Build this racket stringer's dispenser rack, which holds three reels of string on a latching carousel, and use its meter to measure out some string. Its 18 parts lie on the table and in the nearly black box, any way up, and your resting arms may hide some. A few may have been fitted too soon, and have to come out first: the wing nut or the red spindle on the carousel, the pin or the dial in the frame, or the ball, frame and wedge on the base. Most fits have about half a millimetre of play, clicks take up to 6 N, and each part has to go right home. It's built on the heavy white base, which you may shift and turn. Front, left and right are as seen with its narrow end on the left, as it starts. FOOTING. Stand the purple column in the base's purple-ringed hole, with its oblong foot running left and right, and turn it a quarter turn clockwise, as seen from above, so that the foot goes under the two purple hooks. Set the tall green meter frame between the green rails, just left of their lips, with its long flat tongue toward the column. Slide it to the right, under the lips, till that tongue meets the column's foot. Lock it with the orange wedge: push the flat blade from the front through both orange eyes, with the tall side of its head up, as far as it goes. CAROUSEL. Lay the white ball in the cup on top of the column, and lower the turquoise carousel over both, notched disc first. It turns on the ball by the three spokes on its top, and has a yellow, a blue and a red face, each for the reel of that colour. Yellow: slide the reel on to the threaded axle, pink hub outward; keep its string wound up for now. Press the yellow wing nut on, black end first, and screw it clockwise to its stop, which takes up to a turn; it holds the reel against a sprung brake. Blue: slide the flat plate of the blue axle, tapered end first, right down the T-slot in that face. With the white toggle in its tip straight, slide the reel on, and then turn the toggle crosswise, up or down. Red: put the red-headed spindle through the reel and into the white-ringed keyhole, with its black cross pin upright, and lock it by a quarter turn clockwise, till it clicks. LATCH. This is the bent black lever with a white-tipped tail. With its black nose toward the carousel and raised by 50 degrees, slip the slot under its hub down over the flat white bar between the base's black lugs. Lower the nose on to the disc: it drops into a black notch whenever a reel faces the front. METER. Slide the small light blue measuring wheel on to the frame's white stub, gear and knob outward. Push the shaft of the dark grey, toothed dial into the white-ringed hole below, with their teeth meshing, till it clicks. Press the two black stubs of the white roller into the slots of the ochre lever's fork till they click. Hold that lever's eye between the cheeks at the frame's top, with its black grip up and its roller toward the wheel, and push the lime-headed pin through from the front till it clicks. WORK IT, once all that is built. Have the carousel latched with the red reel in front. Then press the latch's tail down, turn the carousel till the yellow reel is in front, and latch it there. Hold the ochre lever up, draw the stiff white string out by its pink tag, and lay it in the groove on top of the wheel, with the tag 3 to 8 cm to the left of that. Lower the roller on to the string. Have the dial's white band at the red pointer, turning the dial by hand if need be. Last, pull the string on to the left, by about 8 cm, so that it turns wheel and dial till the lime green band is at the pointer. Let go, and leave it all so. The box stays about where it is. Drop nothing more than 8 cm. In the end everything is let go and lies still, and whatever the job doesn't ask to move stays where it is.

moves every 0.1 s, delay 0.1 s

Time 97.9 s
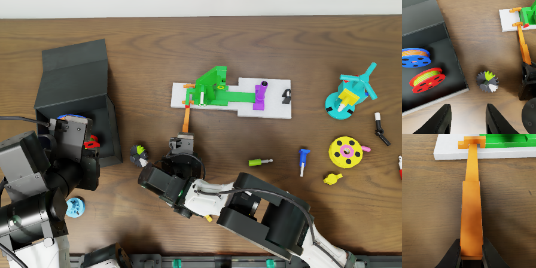C570 R485725324502553585600502496015 L441665301510575565599501484027

R493490507503500502490
R495492504
R497493502502500501490
R499495500501500500490
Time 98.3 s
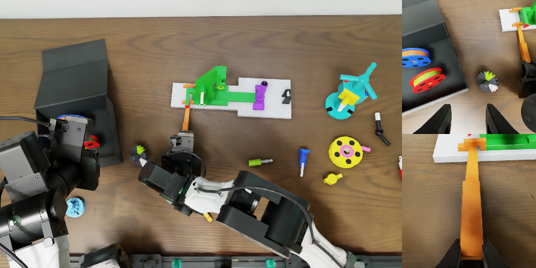C570 R485725325502553585600503495015 L441665301510575565599501484027

R501497499
R503499498500500498490
R503499498
R503499498
